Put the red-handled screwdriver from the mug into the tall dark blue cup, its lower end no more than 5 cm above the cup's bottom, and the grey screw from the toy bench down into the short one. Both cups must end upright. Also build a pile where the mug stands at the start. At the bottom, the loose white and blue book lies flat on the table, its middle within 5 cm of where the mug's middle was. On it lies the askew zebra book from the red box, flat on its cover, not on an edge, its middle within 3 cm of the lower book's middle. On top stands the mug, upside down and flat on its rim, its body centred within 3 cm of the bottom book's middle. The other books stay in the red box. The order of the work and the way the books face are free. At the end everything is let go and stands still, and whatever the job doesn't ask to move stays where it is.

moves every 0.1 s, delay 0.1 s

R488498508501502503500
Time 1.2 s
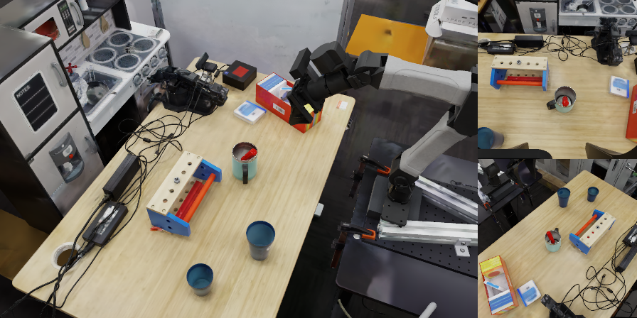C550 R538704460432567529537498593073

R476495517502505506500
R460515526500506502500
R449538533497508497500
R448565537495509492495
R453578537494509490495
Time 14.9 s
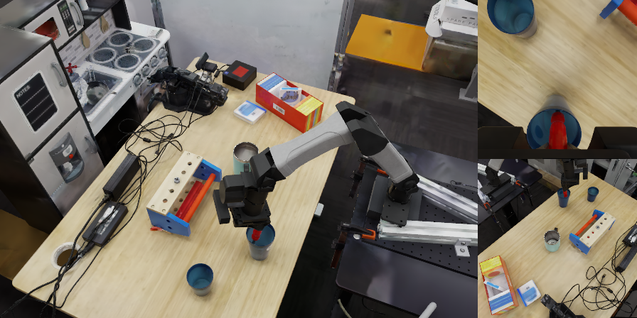C550 R514760403481598496477499597020

R504526498501500496490
R504526500501500496490
R504526500501500496490
R504525500501500496490
R505525500501500495490
R506523500501500495490
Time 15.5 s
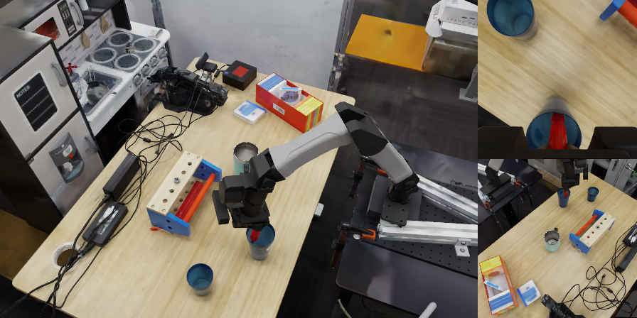C550 R514763403482598496477499597020

R504515500500500497490
R501505499
R497498498
R497497498
R498497499
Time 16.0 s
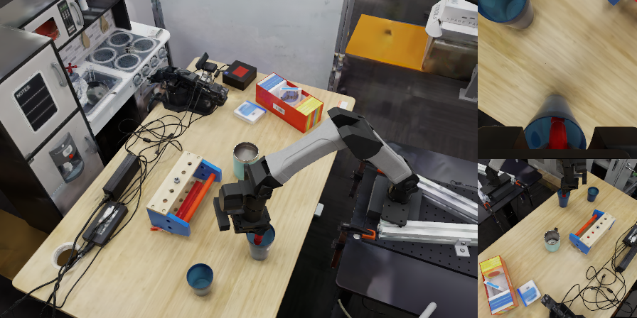C550 R515767403485599497477499597020

R499497499
R500497499
R500497499
R500497499
R500497499
R500497499
R500497500
R500497500
R500497500
R500497500
R500497500
R500497500
R500498500
R500498500500500500518
R500498500500500500518
R500498500500500500517
R500498500
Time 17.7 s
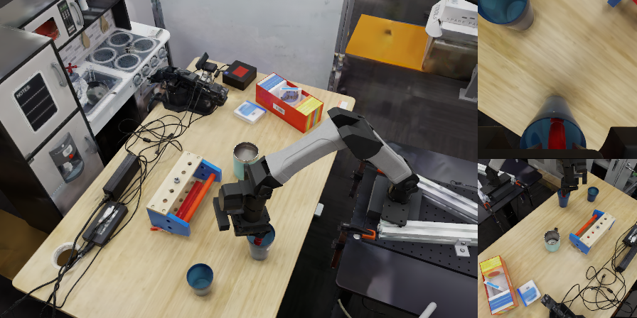C550 R515767403485599497477499597039

R500498500
R500498500
R500498500
R500498500
R500498500
R500498500
R500498500
R500498500
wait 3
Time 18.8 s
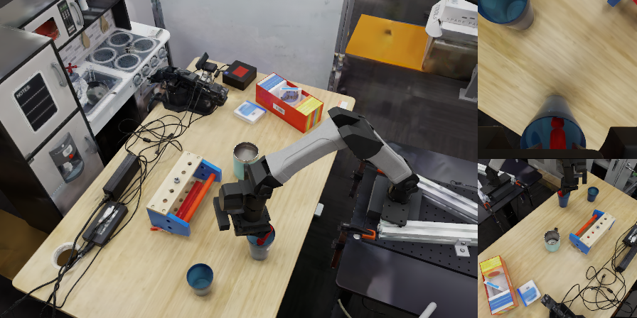C550 R516767403485599497477499597038

hold
R492487500500501504500
R486475500501503507500
R487466501501503508500
R491463502501503508500
R488460505501505510500
R482459507501507513500
R464475516502512514500
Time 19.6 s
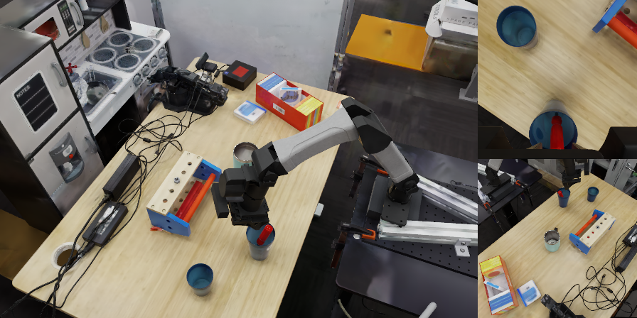C550 R510751403473596496478498598038

R450490523503516514500
R433499535503521517500
R423509545503524519500
R421521552503525519505
R422525555503526519505
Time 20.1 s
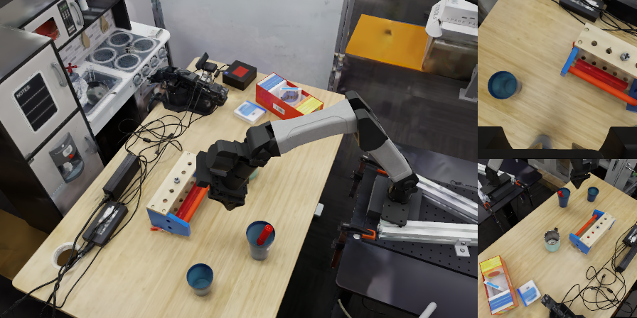C550 R487741414449586505499494600039

R424526557502526520508
R425525559502526521505
R434531560502524519506
R442538561502523517500
R459542549501518511500
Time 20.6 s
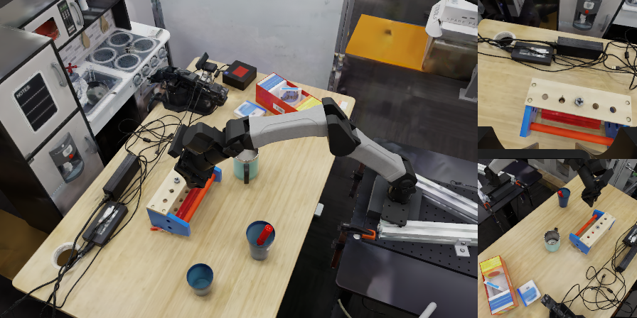C550 R462743436433571523529495596048

R472542537501514507500
R487543518500507501500
R496544506499502497500
R498539501499501497500
R498537500
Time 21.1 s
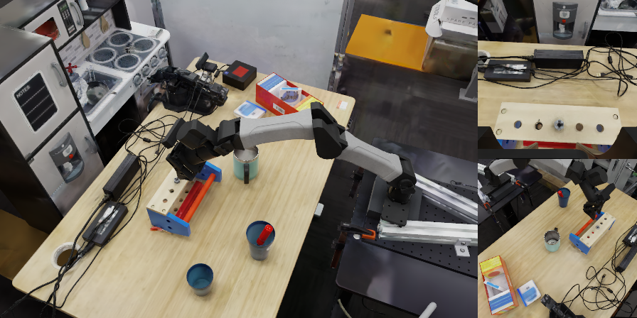C550 R457749445433568530537496593048

R498537500
R498537500499501497500
R499538500499501497500
R500536500499501496500
R502527500499501497500
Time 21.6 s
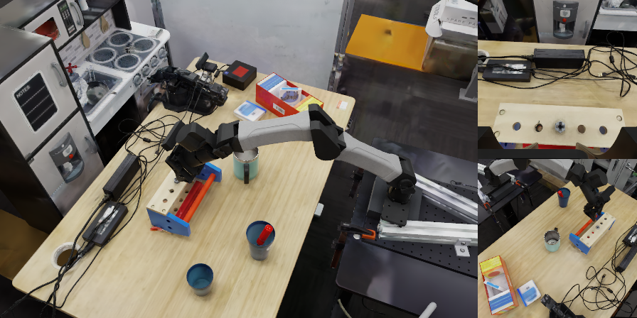C550 R456755445434569530537496593048

R502514500
hold
R498495500
R498495500
R500497500
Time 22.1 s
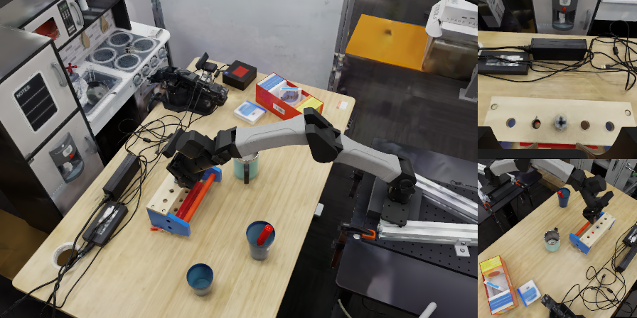C550 R456759445435570530538496593048

R501497500
R501497500
R501497500
R501498500
R501498500
R501497500
R500496500
R500496500
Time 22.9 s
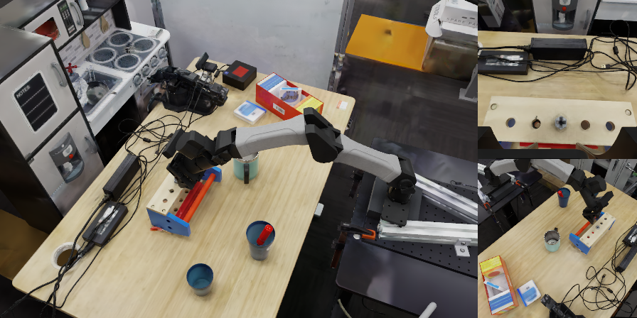C550 R457759445435570530538496593048

R500496500
R500496500
R500496500
R500496500
R500496500
R491494503501500505500
R482492506501501510500
R477497511501502512500
R475503514501502513500
R481510514501502509500
R487517514501503506500
R493523511
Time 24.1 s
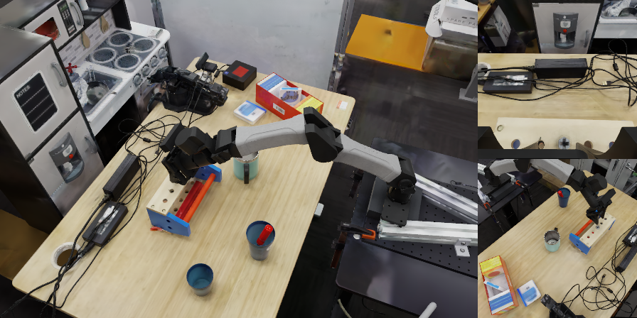C550 R449754447426560531539501592048

R497526507
R500529505
R501529505500501497500
R501529505500501497500
R501529505500501496500
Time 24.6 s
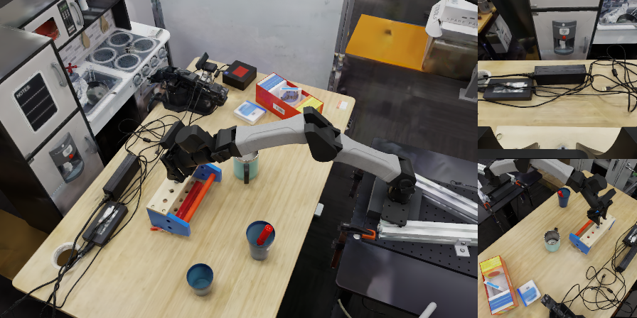C550 R448754448424557531539502592048

R502526505500501496500
R502516504
R499499503
R497488502
R497487500
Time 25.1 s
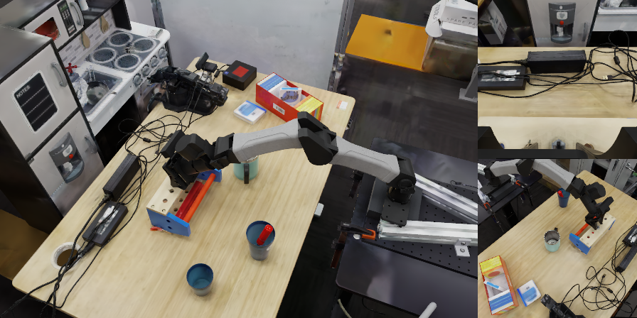C550 R450764449428562531540500592048

R497487500
R497487500
R498488500
R498490500
R500493500
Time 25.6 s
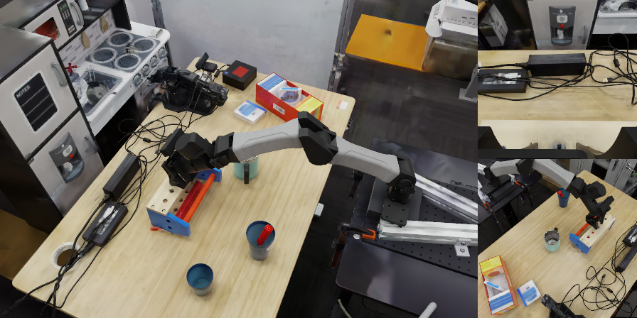C550 R449762449427561532540500592048

R500494500
R501495500
R501495500
R501496500
R501496500
R501496499
R501496499
R501496500
R501498499
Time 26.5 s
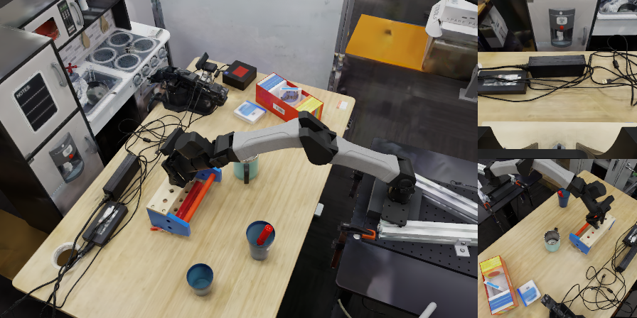C550 R448761449427560532540501592048

hold
R502504499
R502505499
R502505499
R502508499
R502511500
